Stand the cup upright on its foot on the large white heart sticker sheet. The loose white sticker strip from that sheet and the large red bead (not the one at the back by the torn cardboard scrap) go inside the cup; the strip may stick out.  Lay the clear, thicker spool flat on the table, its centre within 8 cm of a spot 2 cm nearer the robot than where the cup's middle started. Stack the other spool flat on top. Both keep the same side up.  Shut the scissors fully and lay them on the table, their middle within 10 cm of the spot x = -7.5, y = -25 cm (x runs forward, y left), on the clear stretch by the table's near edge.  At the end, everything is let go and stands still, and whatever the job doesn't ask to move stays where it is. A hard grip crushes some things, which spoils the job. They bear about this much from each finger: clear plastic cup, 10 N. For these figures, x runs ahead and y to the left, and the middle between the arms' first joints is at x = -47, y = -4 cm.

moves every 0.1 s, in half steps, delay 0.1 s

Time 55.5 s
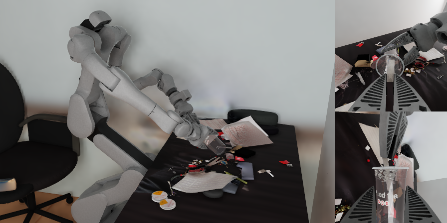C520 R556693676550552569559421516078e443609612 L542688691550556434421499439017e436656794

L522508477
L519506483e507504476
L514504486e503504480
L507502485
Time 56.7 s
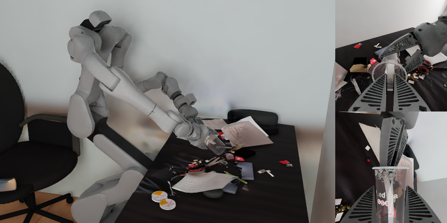C520 R556693676550552569559421516078e443609612 L548691683550556434421499439017e442657787

hold
L503502501499498498514
L501502502499498498510
L498504501500500500505
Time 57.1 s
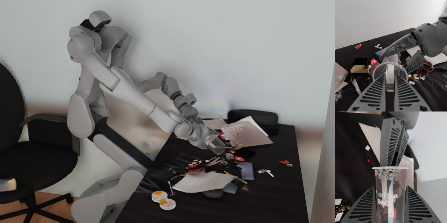C520 R556693676550552569559421516078e443609612 L548691683551556434421500439023e441657787

hold
hold
hold
L496498508
L490496514
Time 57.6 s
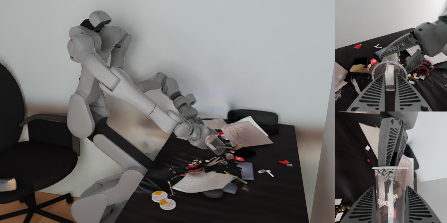C520 R556693676550552569559421516078e443609612 L548691683551556434421500439026e440657788

L481492530
L472492542
L467504550503498503500
L466516553504498505500
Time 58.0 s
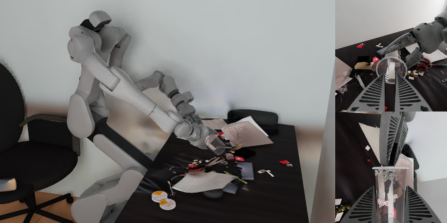C520 R556693676550552569559421516078e443609612 L544690690551556435421500438026e436657792

L473534550504496505495
L480544539504496505500
L487540528
L493536522503498503500
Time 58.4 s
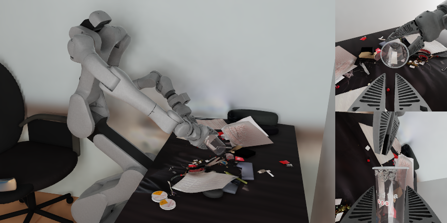C520 R556693676550552569559421516078e443609612 L540696699551559438423500436021e429655796

L495532515
L496526512
L498522511501498502500
L496518508
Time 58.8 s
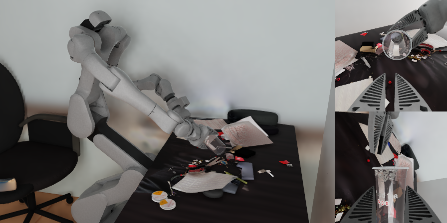C520 R556693676550552569559421516078e443609612 L539702702551561439423500436021e427655798

L498512505
L499510503
L499510503
L499512503501498502500
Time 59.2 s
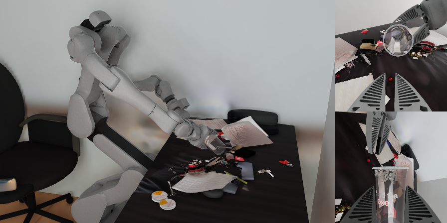C520 R556693676550552569559421516078e443609612 L539704703551561440424500435021e426655798

L499512503
L498508501
L499504498
hold
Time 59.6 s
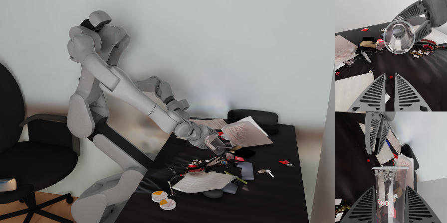C520 R556693676550552569559421516078e443609612 L539706703551562440424500435021e426655798

hold
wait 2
L502506493
L507512489
L511518483
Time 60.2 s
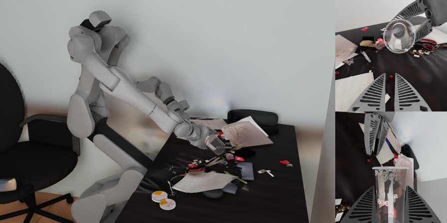C520 R556693676550552569559421516078e443609612 L539707703551562440424500435021e426655797

L512520481
L511518483
L510514486
L507506489
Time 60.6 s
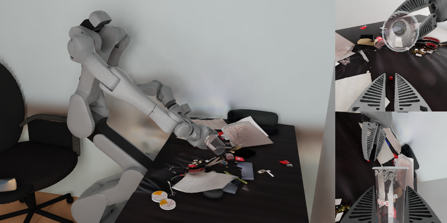C520 R556693676550552569559421516078e443609612 L541711700551562441424500435021e428655795

L504502492
L502500495499502498495
L501498496500502500495
L499498498500500500495
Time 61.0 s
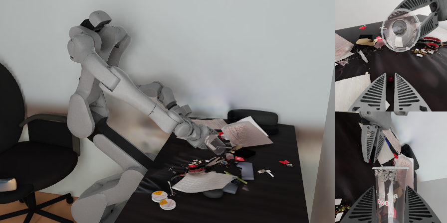C520 R556693676550552569559421516078e443609612 L542712699551562440424500435018e428656795

L499498498500500500495
L499498498500500500495
L499498498500500500495
L500498500500500500495
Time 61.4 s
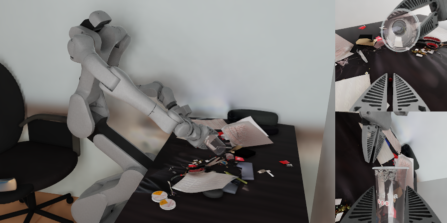C520 R556693676550552569559421516078e443609612 L542712699551562440424500435011e429656795

L500500500500500500495
L500500500500500500495
L500500500500500500495
L500500500500500500495
